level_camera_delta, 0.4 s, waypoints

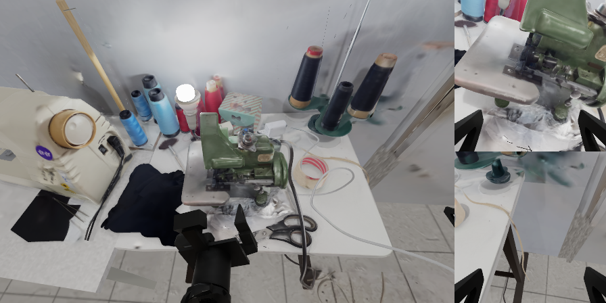R 463 422 156, -7 47 88, 100 -1 9, 90. L -41 410 152, 5 37 93, 95 -31 8, 89. Camera 565, -5 79 61, 100 6 0

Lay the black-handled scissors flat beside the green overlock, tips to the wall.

R482494496490487496500 L446491493500500501500
